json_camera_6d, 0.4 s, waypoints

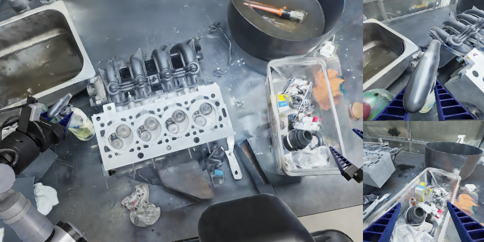R 452 52 839, -54 -68 49, 82 -55 14, 86. L -339 -28 884, 37 -60 71, 91 37 -16, 36. Camera 1034, 0 -30 -95
{"right": {"position": [0.452, 0.052, 0.839], "rotation": [-0.177, -0.473, -0.863, 0.821, -0.555, 0.135], "gripper": 0.086}, "left": {"position": [-0.339, -0.028, 0.884], "rotation": [0.169, -0.709, -0.685, 0.914, 0.373, -0.160], "gripper": 0.036}}

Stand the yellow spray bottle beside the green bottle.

{"right": {"position": [0.454, 0.053, 0.838], "rotation": [-0.178, -0.473, -0.863, 0.821, -0.555, 0.135], "gripper": 0.084}, "left": {"position": [-0.339, -0.027, 0.886], "rotation": [0.172, -0.710, -0.683, 0.915, 0.373, -0.157], "gripper": 0.070}}
